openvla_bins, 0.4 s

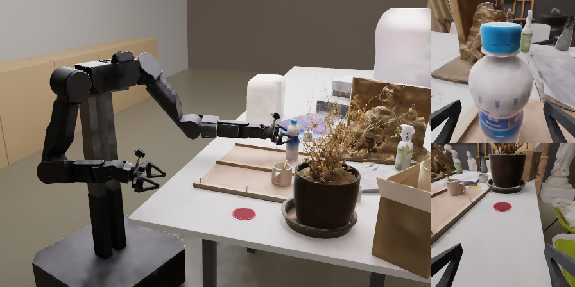R -211 137 1543, 97 23 -3, -11 34 -93, 100. L 365 -37 2028, 99 15 6, 1 34 -94, 99. Base. Camera 787, 0 -94 -34

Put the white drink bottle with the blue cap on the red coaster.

128 128 128 128 128 128 253 140 130 129 128 128 129 252 128 128 128
